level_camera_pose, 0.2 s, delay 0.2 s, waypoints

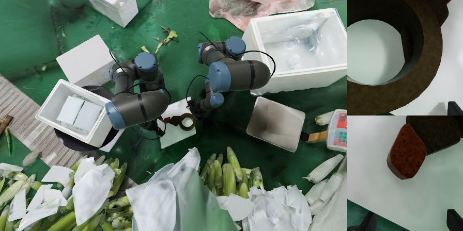R -117 1357 306, 41 91 -2, 61 -30 -73, 87. L 88 1356 424, -45 89 4, -55 -31 77, 88. Camera 1453, -2 96 28, 100 2 0
R471839326541591498561470427087 L522839356455589504445469577088

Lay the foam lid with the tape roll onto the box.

R464815321541591498562470428087 L515815350454589503444469577087
